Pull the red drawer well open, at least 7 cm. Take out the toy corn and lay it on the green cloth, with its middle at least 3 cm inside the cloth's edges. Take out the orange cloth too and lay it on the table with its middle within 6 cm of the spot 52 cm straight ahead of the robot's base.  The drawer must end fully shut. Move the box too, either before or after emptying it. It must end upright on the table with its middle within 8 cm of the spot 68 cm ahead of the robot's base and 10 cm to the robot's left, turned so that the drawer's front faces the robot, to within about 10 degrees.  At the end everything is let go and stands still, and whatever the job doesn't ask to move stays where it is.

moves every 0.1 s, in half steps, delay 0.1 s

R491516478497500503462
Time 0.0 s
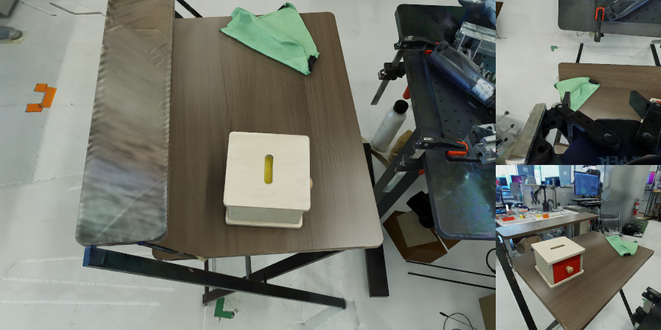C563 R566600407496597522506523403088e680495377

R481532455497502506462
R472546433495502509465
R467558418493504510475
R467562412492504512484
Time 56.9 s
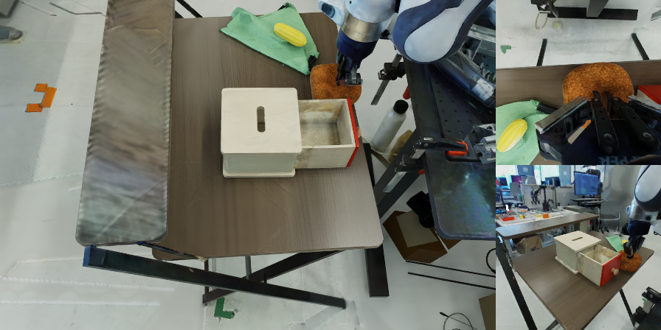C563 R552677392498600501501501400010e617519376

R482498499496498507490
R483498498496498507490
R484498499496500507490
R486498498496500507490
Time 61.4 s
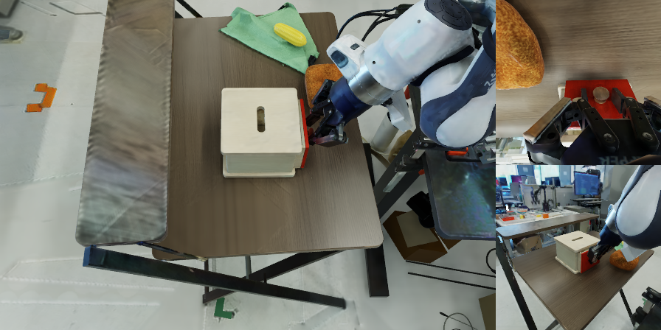C563 R530675359456590499501500400042e610528367

R476508494
R479508494
R479508494
R479508494
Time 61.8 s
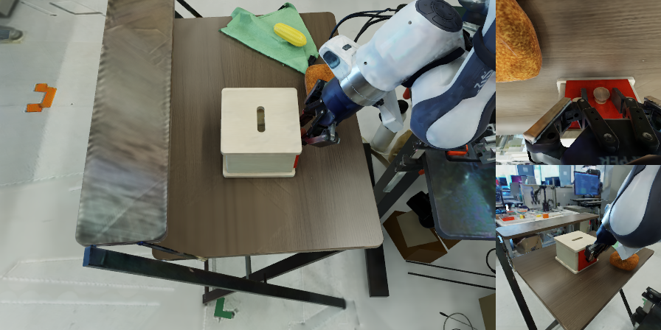C563 R527675359456590499501500400042e609530367

R479506494
R484506494
R490506493
R493506493
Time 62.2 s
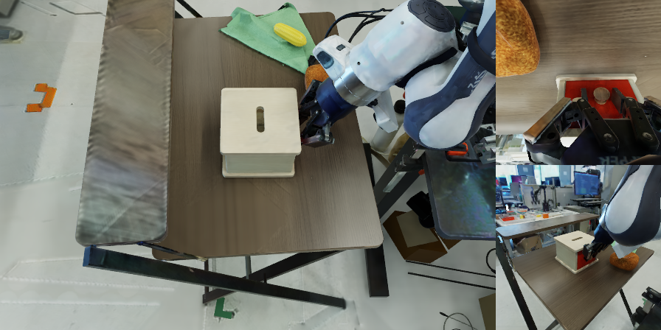C563 R524675359456590499501500400042e609531366

R494506495
R494504495
R496502496
hold
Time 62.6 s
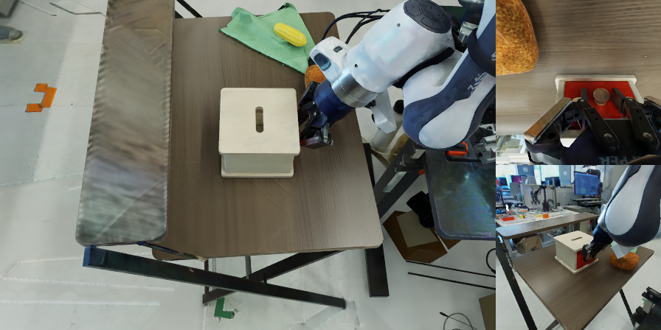C563 R524676358457590499502500400042e609531365

hold
hold
hold
R528480502
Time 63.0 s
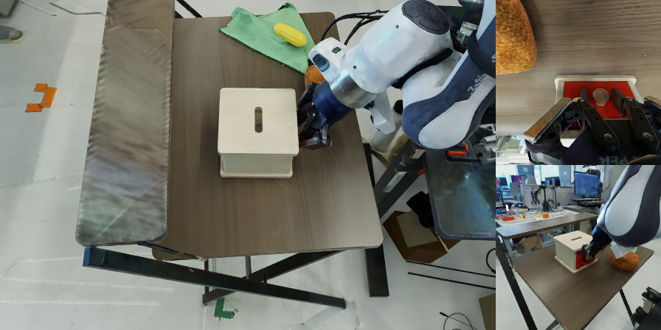C563 R523676358457590499502500400042e609530365

R554458504
R562412503500500492500
R568368503499500486500
R559356501499500483500
R557360498499502483500
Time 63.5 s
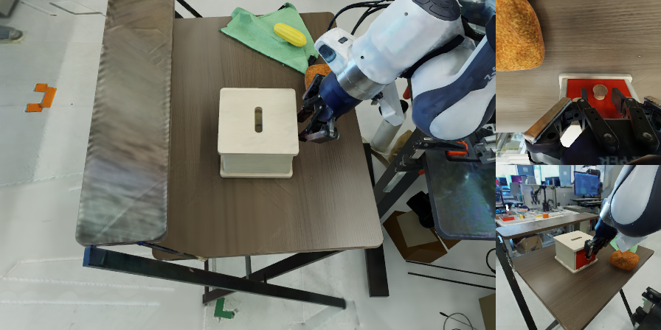C563 R526668359460592500503501400042e614524363

R554404495498502487500
R552448497497502492500
R545482501497502494500
R538500506497502494500
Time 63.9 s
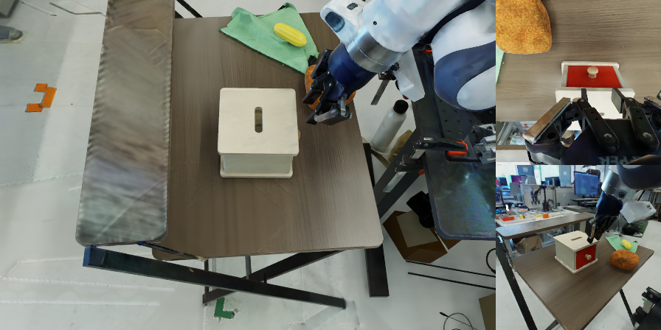C563 R529653357464593500503501400042e627513361

R530500506
R526498502
R521494501
R515492498
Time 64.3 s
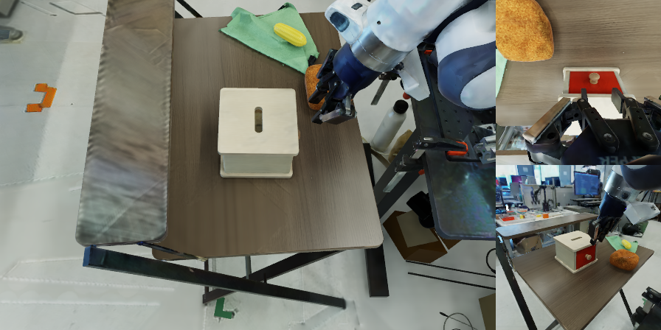C563 R532654359466594500501501400042e627512361

R510490495
R504492496
R500496497
hold
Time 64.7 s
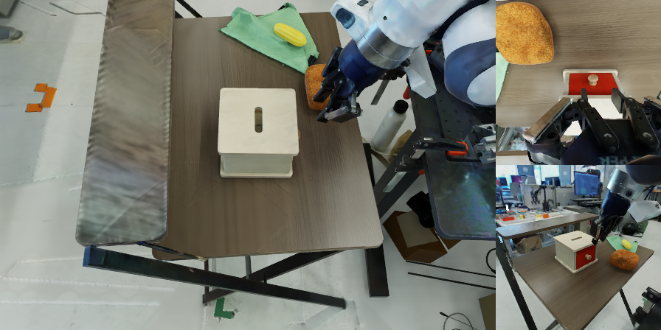C563 R533653358466594499502500400042e629511362

R496504502
R497506503
R497504503
R497504503
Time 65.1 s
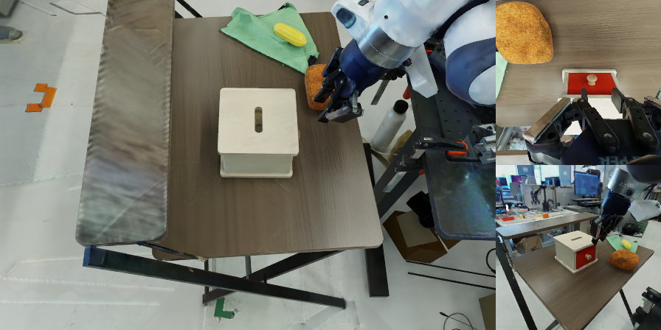C563 R534653358466594499502500400042e629511362

R496504502
R497504500
R497504500
R497504500
R497504500
R497504500
R497504500
R494502500
R494502500
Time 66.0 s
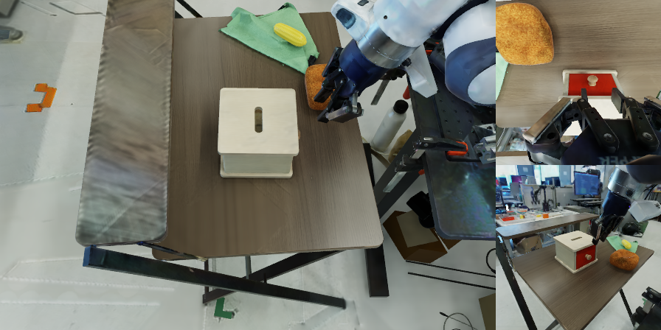C563 R534653358466594499502500400042e629511362

R494500500
R494500500
R496500499
hold
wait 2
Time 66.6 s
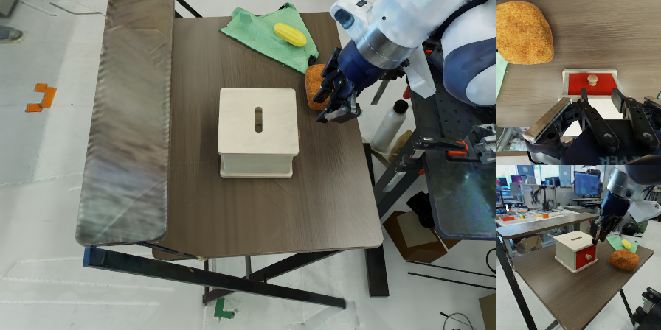C563 R533653358466594499502500400042e629511362

hold
hold
hold
hold
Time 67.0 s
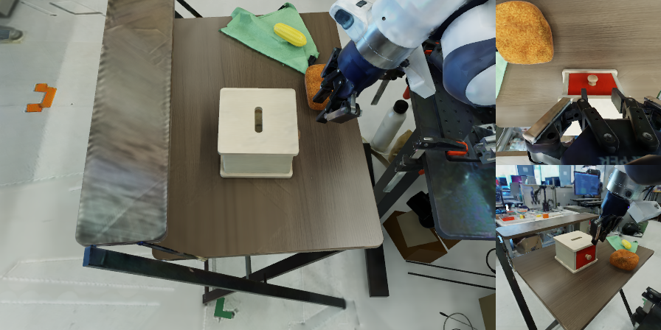C563 R533653358466594499502500400042e629511362

hold
hold
hold
hold
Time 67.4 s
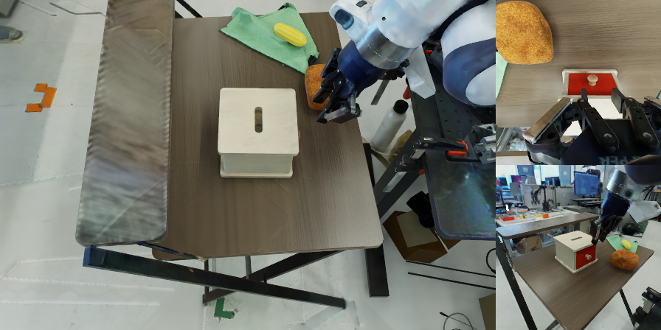C563 R533653358466594499502500400042e629511362

hold
hold
hold
hold
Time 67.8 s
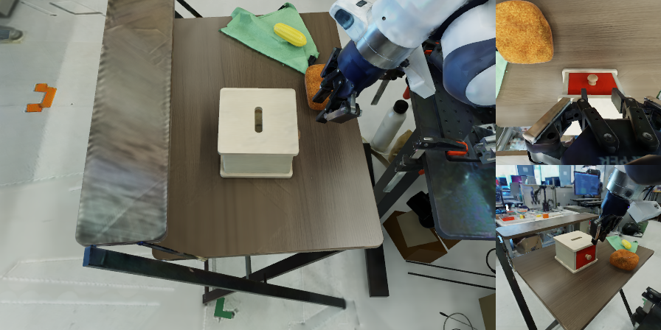C563 R533653358466594499502500400042e629511362

done
